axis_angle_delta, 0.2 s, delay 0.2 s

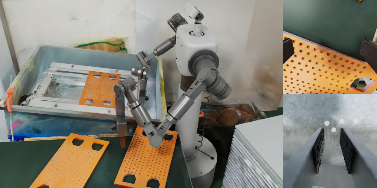R 319 -186 -172, 10 -16 -98, 14 98 -15, 20. L 478 429 80, -1 -1 -100, 4 -100 1, 94. Camera 504 1620 1180, -9 -82 -56, -99 11 0

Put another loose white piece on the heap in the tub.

right position: -0.5 -0.1 6.4; rotation: 0.35 -0.20 -0.91 6.3; gripper: 2.0
left rotation: -0.82 0.01 -0.57 0.1
